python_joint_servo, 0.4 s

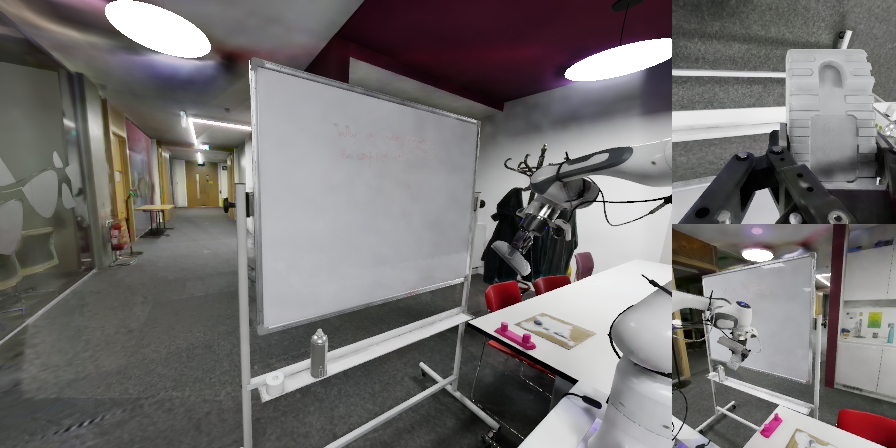R joints -7 -26 -31 -131 14 103 -47, 367 -195 412, 20 41 -89, -18 91 38, 56. Camera -43 806 639, 86 -49 -14, -49 -87 4
arm.servo_j([-0.120, -0.448, -0.543, -2.279, 0.250, 1.803, -0.822])
arm.gripper.move(0.056)

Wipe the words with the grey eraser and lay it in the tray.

arm.servo_j([-0.060, -0.429, -0.498, -2.185, 0.570, 1.843, -0.521])
arm.gripper.move(0.016)
